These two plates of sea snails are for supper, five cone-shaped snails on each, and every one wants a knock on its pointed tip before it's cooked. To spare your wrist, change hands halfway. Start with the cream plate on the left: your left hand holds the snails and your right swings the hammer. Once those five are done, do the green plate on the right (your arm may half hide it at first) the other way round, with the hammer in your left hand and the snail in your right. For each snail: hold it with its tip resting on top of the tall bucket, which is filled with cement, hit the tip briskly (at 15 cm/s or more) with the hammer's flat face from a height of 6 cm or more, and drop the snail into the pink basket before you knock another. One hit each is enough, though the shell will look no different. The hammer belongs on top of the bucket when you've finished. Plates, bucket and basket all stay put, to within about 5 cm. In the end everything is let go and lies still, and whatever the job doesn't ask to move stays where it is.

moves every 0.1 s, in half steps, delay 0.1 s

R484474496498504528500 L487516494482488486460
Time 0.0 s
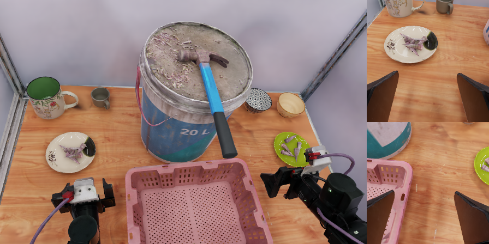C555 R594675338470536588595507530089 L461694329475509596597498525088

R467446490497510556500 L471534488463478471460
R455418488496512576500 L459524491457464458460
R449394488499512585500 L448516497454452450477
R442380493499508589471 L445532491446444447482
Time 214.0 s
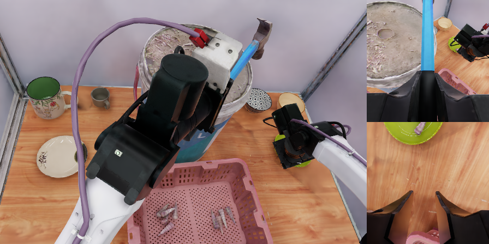C555 R610688358548581534531520407034 L530601338557524579582494443021

R600578567468548498500
R597582563466546500500
R574580536468536500500
R555574511468528500500
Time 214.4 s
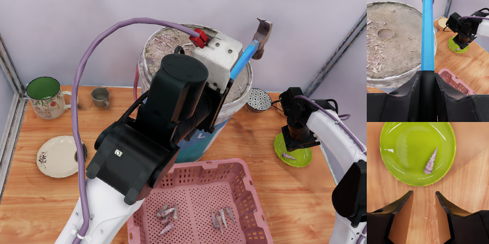C555 R626699376555582514508512401034 L530601338557524579582494443021

R527560479472516500500
R512544471480510501500
R506528467484506502500
R508520469486506502500
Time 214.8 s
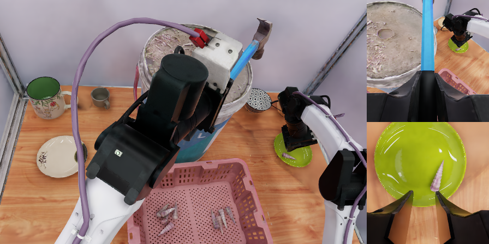C555 R630706379556583505500505400034 L530601338557524579582494443021

R508520467486506502500
R506520469486504502500
R508520467486504502500
R508520467486504502500
R506518469486504502500
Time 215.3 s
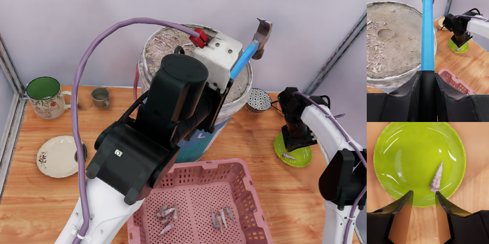C555 R630707378556583504500504400034 L530601338557524579582494443021

R507510477490504501500
R504506484494502501500
R503506490
R501504496
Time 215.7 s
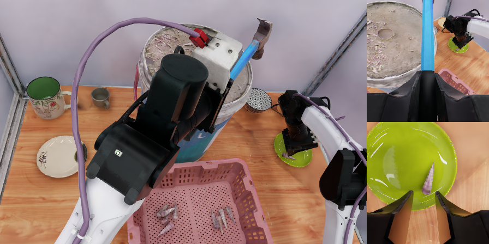C555 R631709375555583499498500400034 L530601338557524579582494443021

hold
R499498504
R499496504
R499498504
R499498504
R499498504
R499498504
R499498504
R499498504
R496498503497496492500
R493500505492490485500
R493500507488486480500
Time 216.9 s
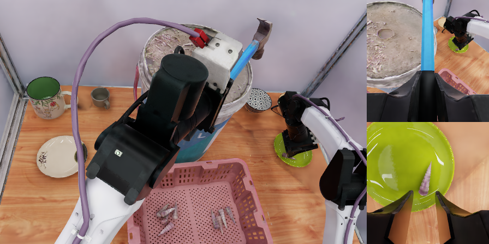C555 R631709374555583498498499400034 L530601338557524579582494443021

R495500505485484474500
R494500499481482471500
R496496498482480469500
R501494496485484476500
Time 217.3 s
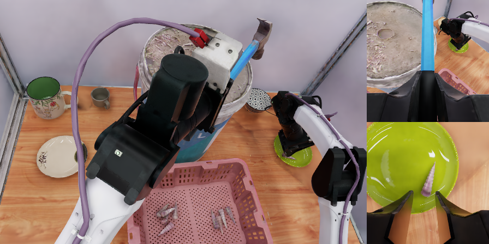C555 R630711376562579496503493400034 L530602338557524579582494443021

R505490495490488481500
R506488499494492485500
R504488501498494488500
R502490502497494490500
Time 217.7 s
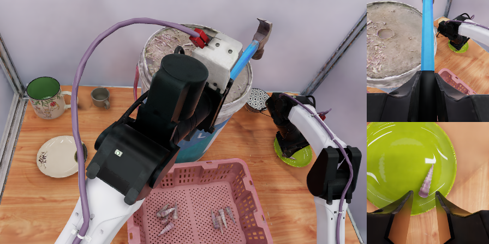C555 R630711375566575495506489401034 L530602338557524579582494443021

R500492502497494492500
R498506502499496494500
R498520500
R500530498
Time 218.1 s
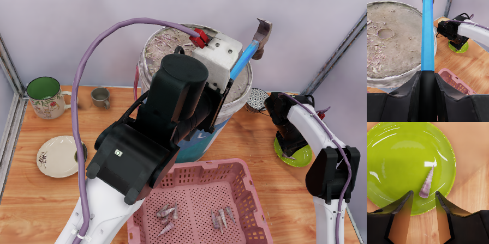C555 R630710376568573496507488401034 L530602338557524579582494443021

R500538498
R500538500
R500534502
R500528502
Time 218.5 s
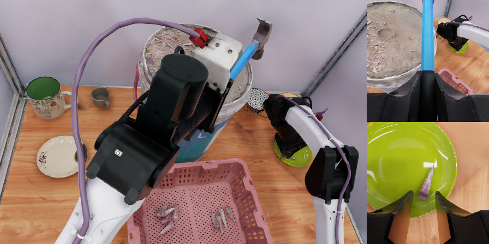C555 R630712375569572496508487401034 L530602338557524579582494443021

R500524500
R500520500
R500520498
R500520498500500500484
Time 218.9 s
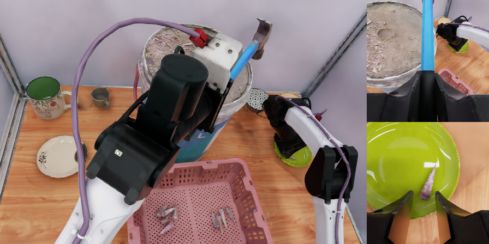C555 R630713376569572496508488401034 L530602338557524579582494443021

R500520498498500500484
R500516498500500500471
R500508502500500500481
R500504502502500500486
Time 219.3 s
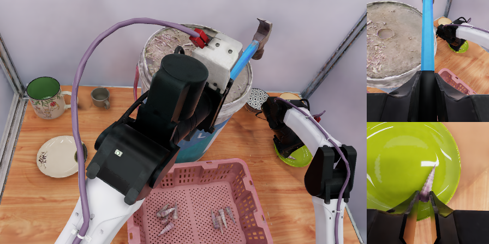C555 R630715375569572496508487401016 L530602338557524579582494443021

R498504500502500502486
R498504500502500502486
R498504500
R498504500
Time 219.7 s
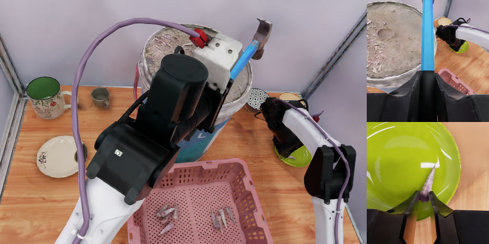C555 R630715375571571497509487401016 L530602338557524579582494443021

R496504499
R496504499
R494504499
R494504499
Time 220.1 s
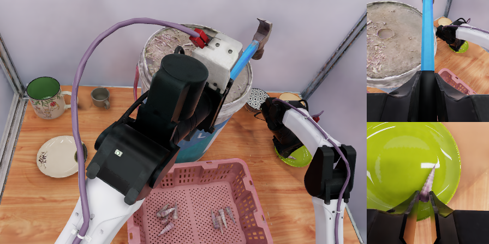C555 R630715375571571497509487401016 L530602338557524579582494443021

R494504499
R494504499
R494504499
R496504499
R496502499
R496502499
R496502499
R496492501501502504490 L481502492498496502490
R496482503503502504490 L460504481494494503490
R496462503505502505490 L445502471492492503490
R495440505 L432500463492490503490
R496398503516506514490 L431500459490490503490
R500360500529510522490 L437506456488492502490
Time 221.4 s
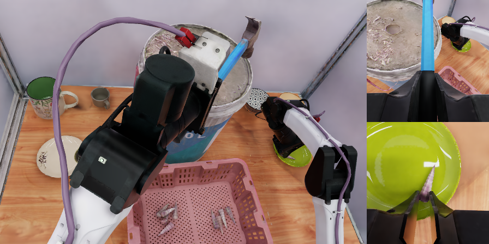C555 R629715375567574497508488401016 L524600336554524581584494446021

R503322492547514530490 L441512458486494502490
R505296489564518538490 L445518461483496504490
R498300484573516544490 L445520461481496504490
R487320488577514544490 L446520461482496502490
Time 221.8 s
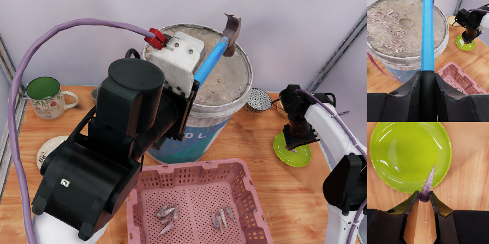C555 R626696373550586508503507400016 L514598331550525583586493450021

R479342487575508544490 L446508461486494500490
R473354489573504542490 L444492463492494499490
R472354484575500542490 L462486467
R470346482578498540490 L479486475
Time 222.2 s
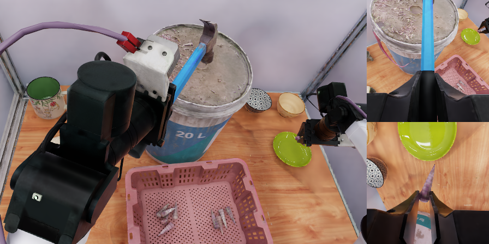C555 R621675367528590535495537407016 L505599327545530584589491455021

R464342481578494538490 L497492479
R458338483580490536490 L504500484496506499490
R446340481578482534490 L503502488496504499490
R438342480576478534490 L501502490
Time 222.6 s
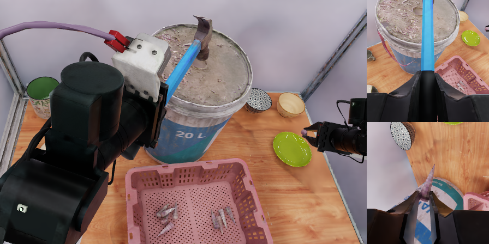C555 R613656360505577563489563424016 L504597326545528585589491455021

R428340479575472532490 L501502490
R418336478573468529490 L501500494
R406338478571460529490
R392338476569454527490
